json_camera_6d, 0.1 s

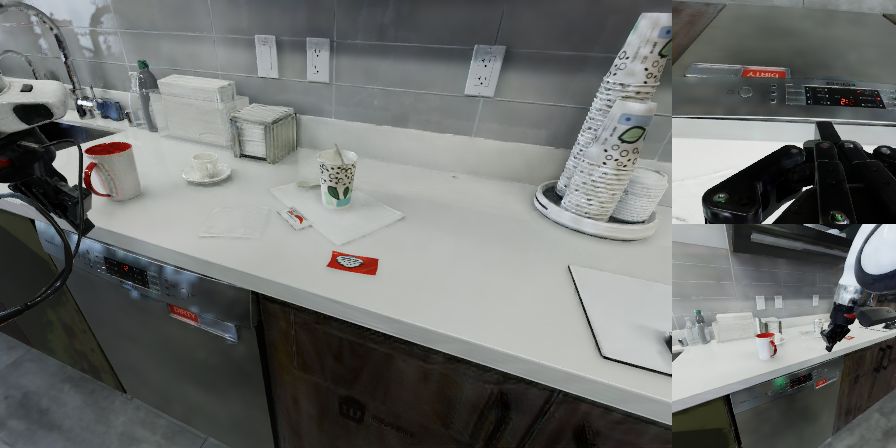R -390 2 506, 6 67 74, -94 -20 26, 1. Camera 361, 3 -85 -53
{"arm": {"position": [-0.390, 0.002, 0.506], "rotation": [-0.322, 0.715, -0.620, -0.945, -0.200, 0.260], "gripper": 0.001}}

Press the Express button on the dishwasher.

{"arm": {"position": [-0.394, 0.019, 0.529], "rotation": [-0.298, 0.747, -0.594, -0.953, -0.193, 0.235], "gripper": 0.000}}
